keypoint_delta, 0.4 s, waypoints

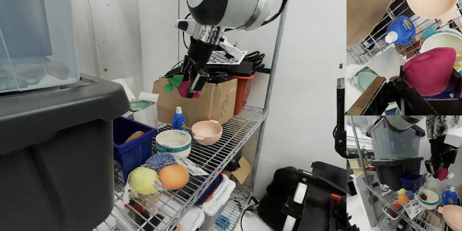R 43 139 581, -26 93 27, 24 33 -91, 54. Camera 360, 0 37 93, 100 1 0

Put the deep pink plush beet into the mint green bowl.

R400508554503495490449466564
